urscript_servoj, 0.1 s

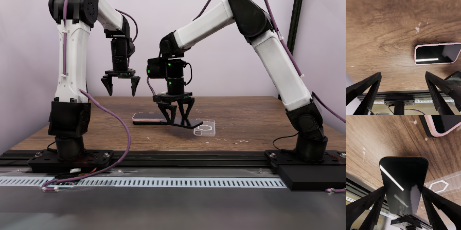R joints 58 124 98 -70 -2 6, 204 27 58, -8 -7 -99, 78 -63 -2, 71. L joints -9 106 87 -72 1 -4, 334 249 122, -1 1 -100, -8 -100 -1, 87. Camera -477 36 303, 95 1 -32, 1 -100 0
servoj([1.0050, 2.1588, 1.7105, -1.2188, -0.0344, 0.1100]) # right
rq_move(49) # right
servoj([-0.1622, 1.8497, 1.5143, -1.2501, 0.0132, -0.0763]) # left
rq_move(3) # left

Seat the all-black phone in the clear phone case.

servoj([0.9352, 2.0416, 1.6247, -1.1652, -0.0257, 0.3123]) # right
rq_move(82) # right
rq_move(0) # left
